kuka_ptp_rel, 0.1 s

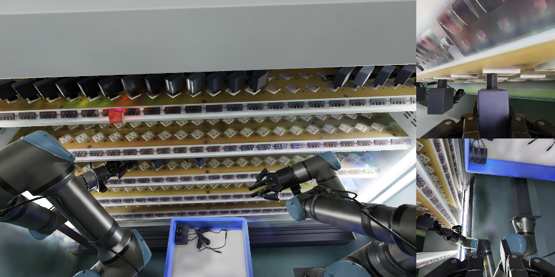R joints -69 -91 -144 -10 149 118, 316 -162 182, -12 86 -49, -99 -14 0, 24. L joints -43 -122 -131 -24 17 278, 576 434 52, 68 -67 -31, 70 71 0, 32. Camera -81 10 948, 67 0 -74, -3 -100 -2

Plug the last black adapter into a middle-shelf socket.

R: GRIP(24.3)
L: PTP_REL {A1 -0.01, A2 -0.01, A3 0.00, A4 0.08, A5 0.01, A6 -0.08}
L: GRIP(0.0)
